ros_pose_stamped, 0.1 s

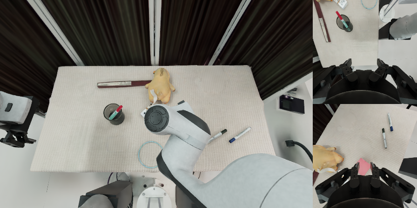R 390 -77 150, 22 -29 -93, -87 -49 -5, 38. L 305 418 303, -4 0 -100, -100 -1 4, 85. Camera 207 16 848, 36 1 -93, 6 -100 2
right_pose: {position: {x: 0.3898, y: -0.0775, z: 0.1503}, orientation: {x: 0.847, y: -0.498, z: 0.170, w: 0.071}}
right_gripper: {position: 0.0376}
left_pose: {position: {x: 0.3049, y: 0.4181, z: 0.3027}, orientation: {x: 0.709, y: -0.705, z: -0.014, w: 0.017}}
left_gripper: {position: 0.0849}

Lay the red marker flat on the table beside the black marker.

right_pose: {position: {x: 0.3991, y: -0.0344, z: 0.1504}, orientation: {x: 0.850, y: -0.501, z: 0.145, w: 0.080}}
right_gripper: {position: 0.0380}
left_pose: {position: {x: 0.3049, y: 0.4180, z: 0.3027}, orientation: {x: 0.709, y: -0.705, z: -0.014, w: 0.017}}
